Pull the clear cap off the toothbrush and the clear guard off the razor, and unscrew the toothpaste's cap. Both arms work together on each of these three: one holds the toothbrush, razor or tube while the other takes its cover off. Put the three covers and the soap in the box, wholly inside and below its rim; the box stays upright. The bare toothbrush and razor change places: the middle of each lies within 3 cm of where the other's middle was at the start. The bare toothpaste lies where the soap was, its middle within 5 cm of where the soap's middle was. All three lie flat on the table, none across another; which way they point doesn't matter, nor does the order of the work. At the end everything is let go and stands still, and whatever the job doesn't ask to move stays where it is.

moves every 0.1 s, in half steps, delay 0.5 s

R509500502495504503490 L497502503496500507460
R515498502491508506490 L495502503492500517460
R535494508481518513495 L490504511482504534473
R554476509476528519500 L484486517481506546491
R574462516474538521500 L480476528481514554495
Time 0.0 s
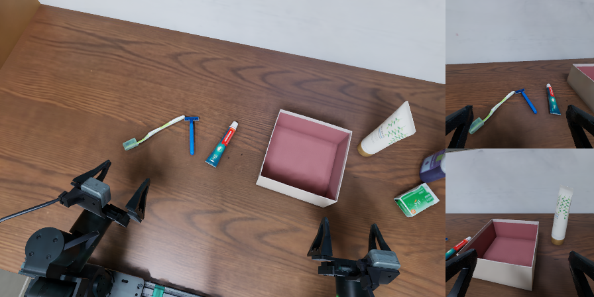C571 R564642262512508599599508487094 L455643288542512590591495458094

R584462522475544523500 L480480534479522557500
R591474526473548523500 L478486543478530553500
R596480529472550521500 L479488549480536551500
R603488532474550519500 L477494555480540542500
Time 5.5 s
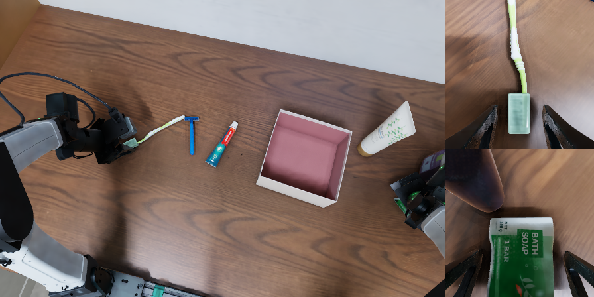C571 R631688280550584523544498410084 L439688318551582525546499411046

R500500500500500500488 L500500500500500500488
R500500500500500500488 L500500500500500500488
R500500500500500500488 L500500500500500500488
R500500500500500500488 L500500500500500500488
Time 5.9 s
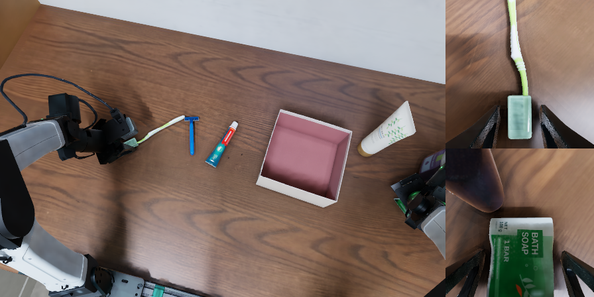C571 R631688280550584523544498410076 L440689319551582525546499411039

R500500500500500500488 L500500500500500500489
R500500500500500500488 L500500500500500500494
R500500500500500500494 L500500500500500500494
R500500500500500500494 L500500500500500500494
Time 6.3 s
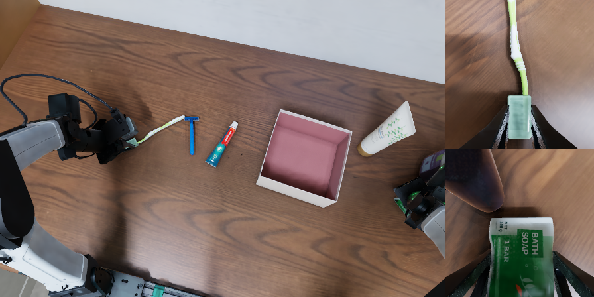C571 R631688280550584523544498410057 L440689319551582525546499411021

R497486497504500499494 L499486504504500501504
R492470494505500497504 L499472511509500502500
R481432484510500491500 L495434522522500505500
R473396474517500487500 L494398533533500506500
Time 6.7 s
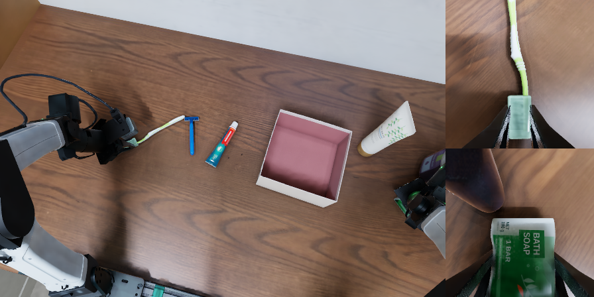C571 R631688280550584523544499410053 L440689319551582525546499411020

R461374469521500484500 L498370533541504508500
R451376469521498484500 L505366528541508508500
R425412496515490494500 L528394512525524508500
R409442523509482502500 L546416501511538510500
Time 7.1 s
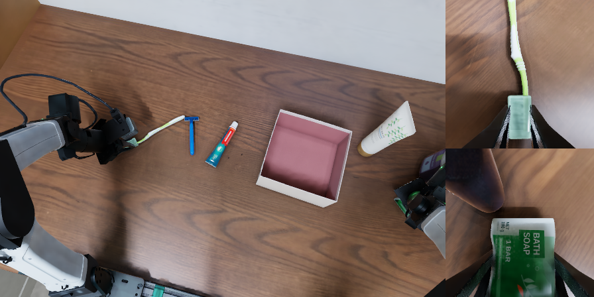C571 R631687279550583523544499410054 L439688319551582526546499411020

R388470555503474512500 L563434494502554510500
R376480573498470517500 L568440493500564508500
R369468587502466516500 L570450482496572507500
R369460593504466516500 L572456475495576503500
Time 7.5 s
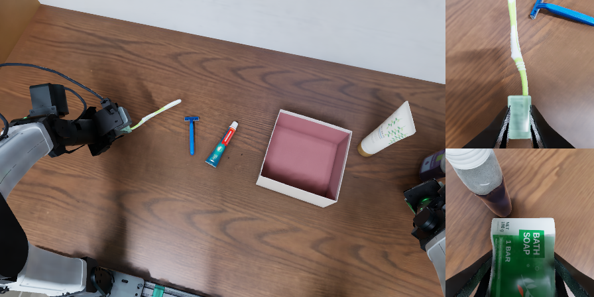C571 R626668277556576533546504411054 L440673322548579538545516412020

R360472575498468517500 L567450473498574499500
R355480564495468520500 L563446472501572496500
R352480550494470518500 L546452480504558493500
R352478542494470518500 L534460489508546492500
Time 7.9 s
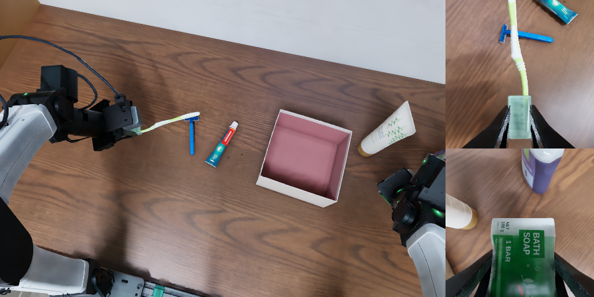C571 R607665285545581539561505421054 L450664317553583517520507402020

R375498528489476515500 L518472499511528493500
R399518517485482514500 L510478506511516493500
R441554503480494509500 L506482509507508496500
R469578493475500506500 L504482509507506496500
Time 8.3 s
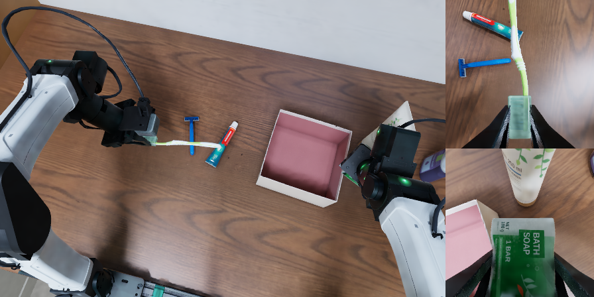C571 R583661297528586543576507435054 L462659309554583487484495401020

R488588486472504505500 L504482507505504497500
R494588483472504503500 L504484507505504497500
R495564487480504503500 L504486507505504497500
R495542489488502501500 L503492503
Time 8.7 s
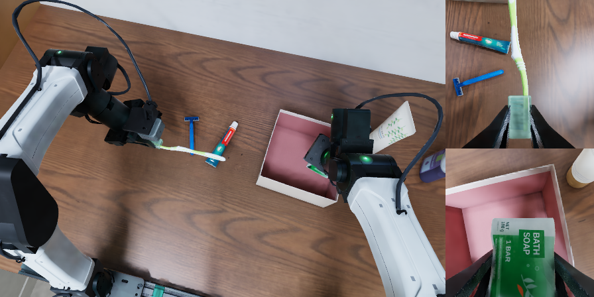C571 R563663302516591539585507448054 L464657307553582480471496404020

R495514495 L502496501
R496502499
R496498499
R496498499
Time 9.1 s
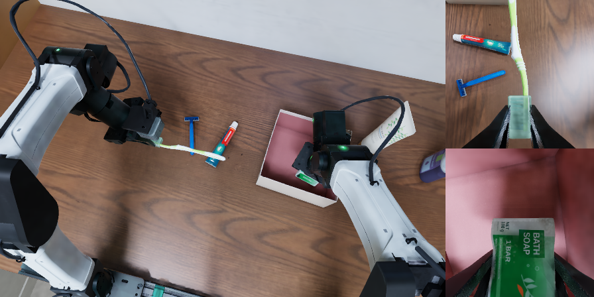C571 R561679299514596523585500448054 L464655308553583481469498405020

R496498499
R496498499
R496498499
hold
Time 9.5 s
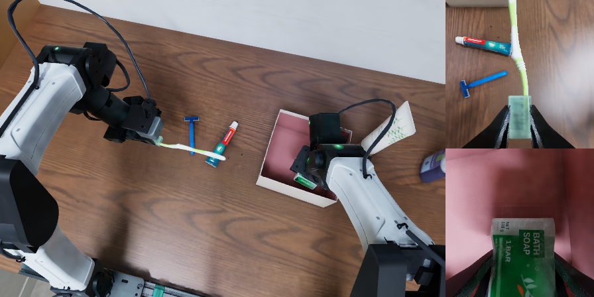C571 R561683298514597519585498448054 L465655308554582481468500405020

hold
R500496500500502500516
R500496500500502500516
R501476506506500500510
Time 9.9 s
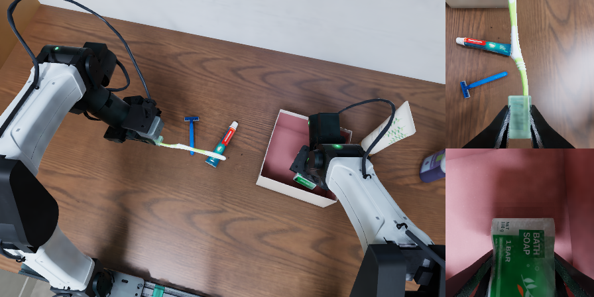C571 R561683298514597519585498447054 L465655308554582481468500405020

R501458510513500501500
R500410516525500500500
R500364525539500500500
R483348523542484502500
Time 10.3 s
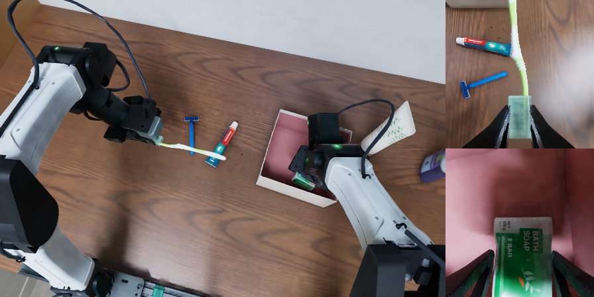C571 R560683298514597519585498447064 L465655308554582481468500405020

R465360517538468503500
R422404512524434504494
R390440505516404504494
R363460498513380503488
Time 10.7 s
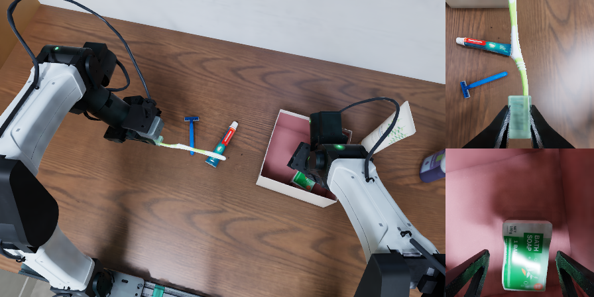C571 R560677299514596525584501446069 L465655308554582481468500405020

R353462490516368504488
R347450483526362504488
R348442477534360506489
R351442468541360508493
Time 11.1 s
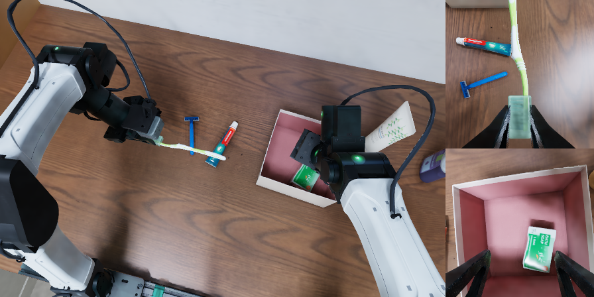C571 R554658303507590544592512462065 L465655308554582481468500405020

R356438460546362511500
R370450467544374511500
R383466476540386512500
R415492489530412511500
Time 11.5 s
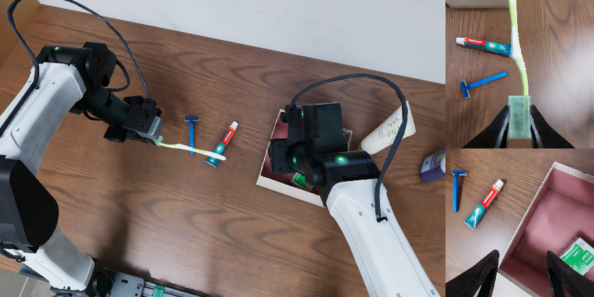C571 R533654302476587543596515522047 L465655308554582481468500405020

R440508493520434507500
R466504494514458507500
R478496495510474506500
R486494495505484505500
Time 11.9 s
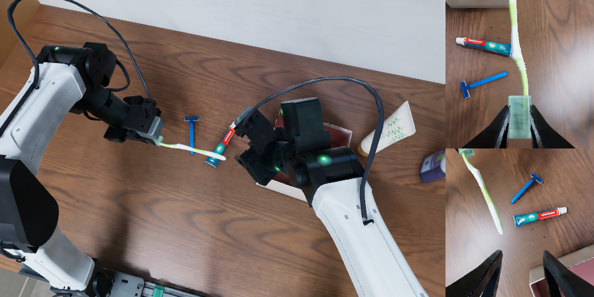C571 R512647298447578534563509577042 L465655308554582481468500405020

R488498495503488505500
R490500494501490504500
R492502494501492504500
R493502496499494504500
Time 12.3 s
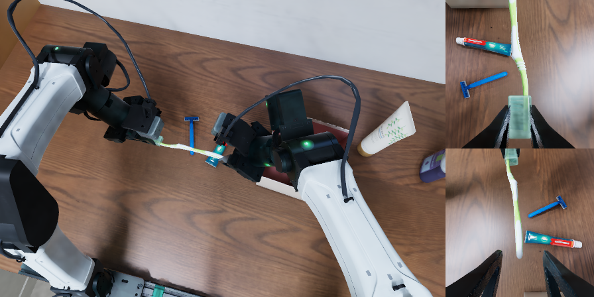C571 R504647298437574523537503593042 L465655308554582481468500405020

R495502497
hold
hold
hold
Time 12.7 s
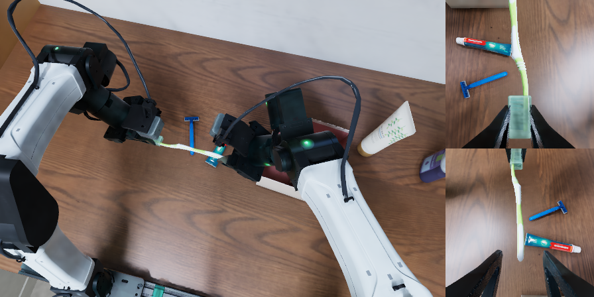C571 R503647298435573522534501594042 L465655308554582481468500405020

hold
R495504503
R489508507
R474520513
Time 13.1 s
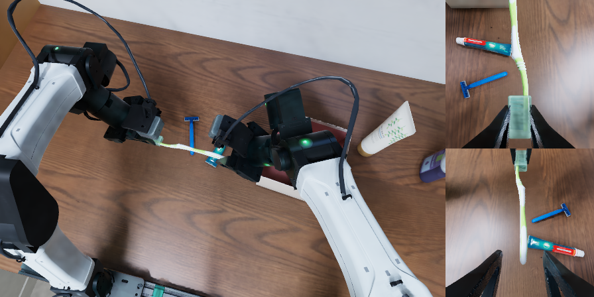C571 R502647297434572520531502595042 L465655308554582481468500405020

R461528518
R455534518
R457536519497506497500
R468532519497508497500
R476528519499508494500
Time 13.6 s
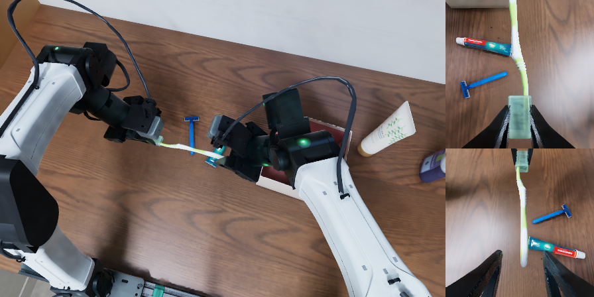C571 R501648298433572520530502595042 L465655308554582481468500405020

R487520516499510496500
R493514514499510496500
R501508512499508496500
R504510509499508494500
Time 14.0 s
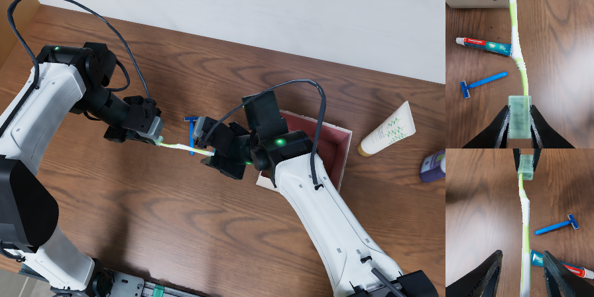C571 R492653300432571518527502596042 L465655308554582481468500405020

R504508509499508496500
R504504509501508496500
R504504507499506496500
R504504507499506496500
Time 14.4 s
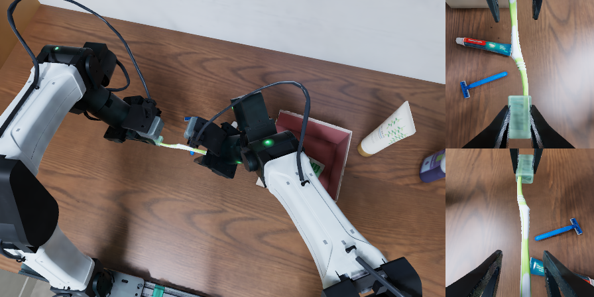C571 R489656301432571518528502596042 L465655308554582481468500405020

R504504507499506496500
R503502505
hold
hold
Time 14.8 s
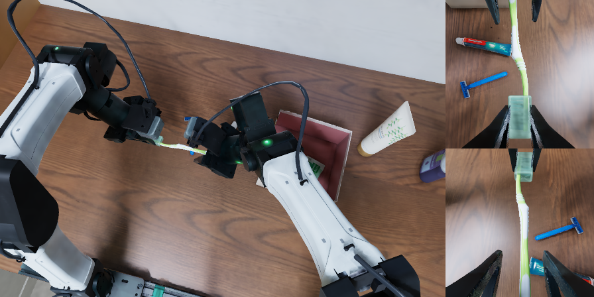C571 R489656301432571518528502596042 L465655308554582481468500405020

hold
hold
R500500498500498500494
R500500498500498500494
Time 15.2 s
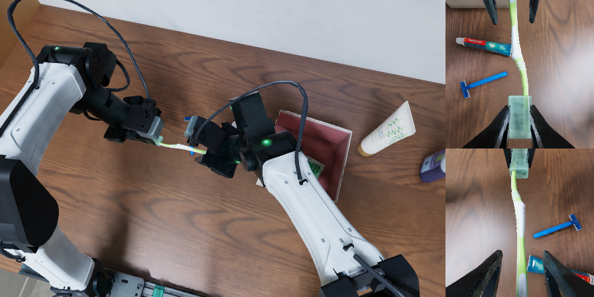C571 R490657302434572520531502595042 L465655308554582481468500405020

R500500498500498500488
R500500498500498500488
R500500498500498500488
R500500498500500502488
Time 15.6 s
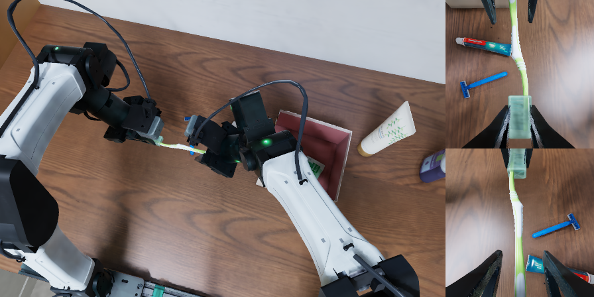C571 R490657302434573520531502595041 L465655308554582481468500405020

R500500498500500502488
R500500498500500500490
R500500498500500500492
R500500500500500500494
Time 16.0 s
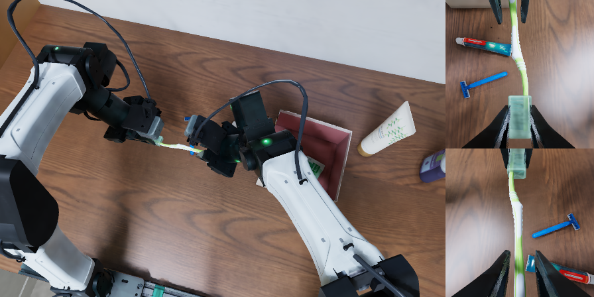C571 R490657302434573520531502595025 L465655308554582481468500405020

R503500503500502500495
R505500503500502500495
R503500503500502500495
R508500500500502500504 L496500499
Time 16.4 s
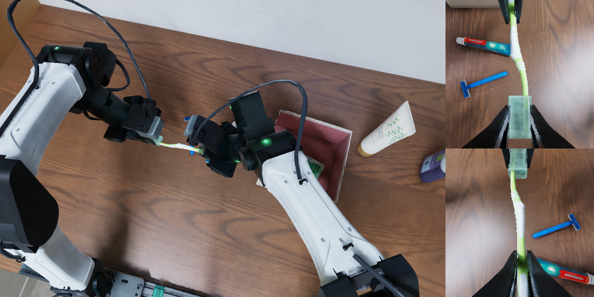C571 R489657302434573520531502595009 L465654308554582482468500405020

R514500498 L490500501
R525500494 L479500505
R538500488 L467500508
R554500486 L454500516
R570498484 L442500523
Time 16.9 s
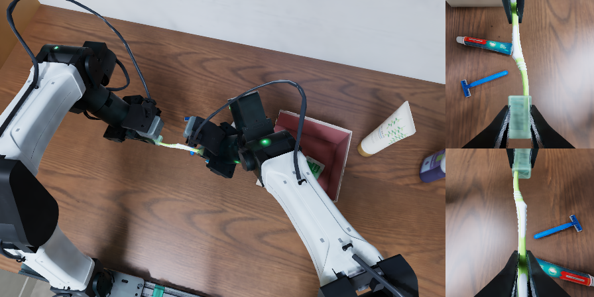C571 R489657301434573519530502595008 L464654309553583482468500405020

R579498484503504495500 L431500528508500506500
R587502484500506494500 L414506534511500512500
R585508487500506492500 L406512536515500517500
R583514487498508490500 L402516537516498521500
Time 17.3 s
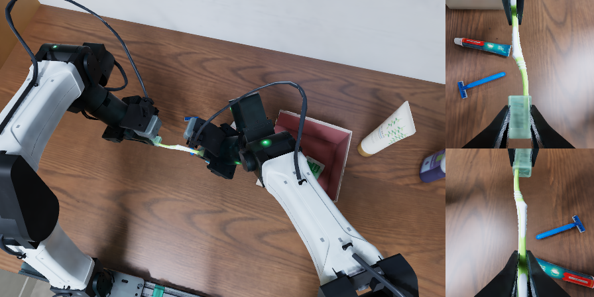C571 R489657300432571518529503596008 L464654308556580479468497405020

R536502489505500495500 L453510516510504514500
R512494481503494497500 L483506506506508509500
R506488482504494499500 L489504505506506507500
R504488483504496499500 L491504504506506507500
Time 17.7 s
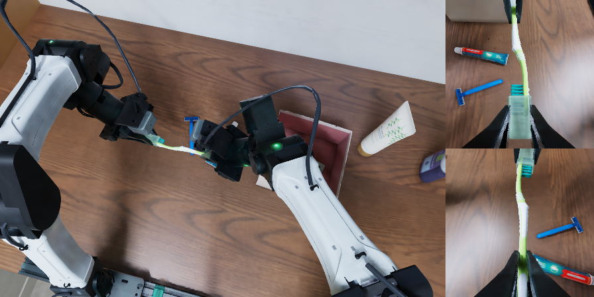C571 R495655299431570518528503596008 L461653309560576476468496405020

R502488485504496499500 L491504504505506505500
R504488484 L491504504505506505500
R503488489 L493502504503504505500
R502496491 L495502503
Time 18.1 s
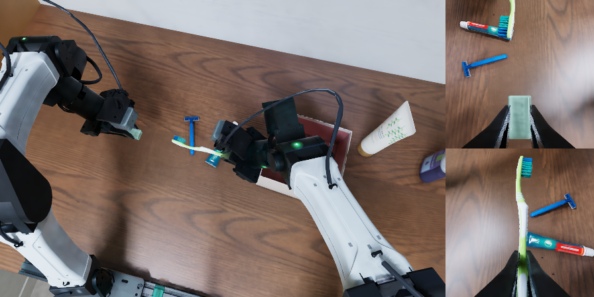C571 R503658299434572520533504594008 L452654312557580481471498404020

R500502494 L497502503
R501504496
hold
hold
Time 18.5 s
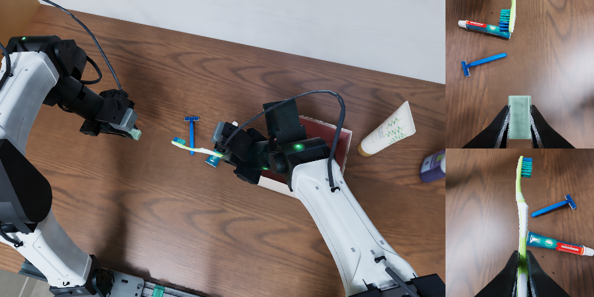C571 R503657298434572520532503595008 L452654312555581481469499405020

hold
R518490499500508500500 L514506513498494507500
R536482497500516498500 L527512524496488516500
R580462490501536498500 L561522546492472533500
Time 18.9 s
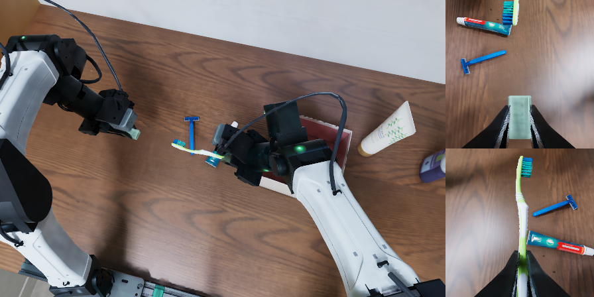C571 R503657297434572520531502595008 L451655312554582481468499405020

R619448488499554496500 L588528562489458544500
R645444478499570496500 L612528568491440548500
R653448467497578495500 L621528568495426547500
R654464448495584497500 L624518559500416539500
R653472438496588499500 L627512554506412532500
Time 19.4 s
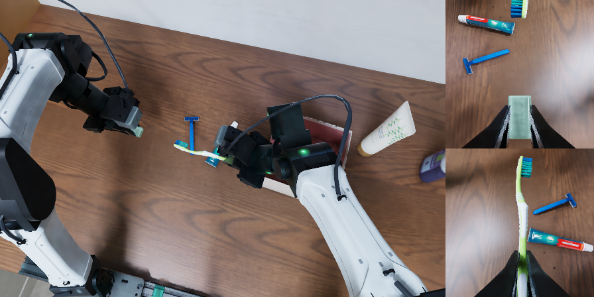C571 R506655296435573522534502594008 L454656315550584482469498405020

R652486424496594501500 L631506543511410520500
R648492415497596503500 L633500536515410511500
R640506402500602506500 L636494523515410500500
R637516397502604508500 L638490516517412494500
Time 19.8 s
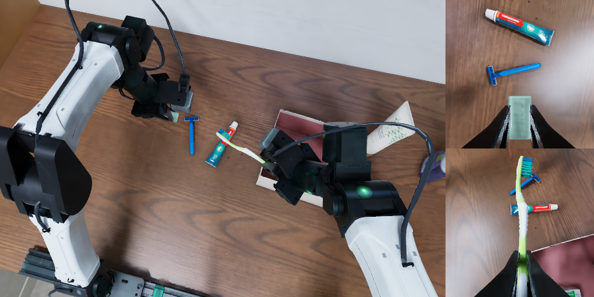C571 R528644290448573544563498578008 L475660327534594492488496401020

R625530392505606511500 L639484504516414483500
R617536394507606511500 L639480495517416477500
R590536415507586511500 L634474484515420469500
R569530437506568509500 L633472479513422464500
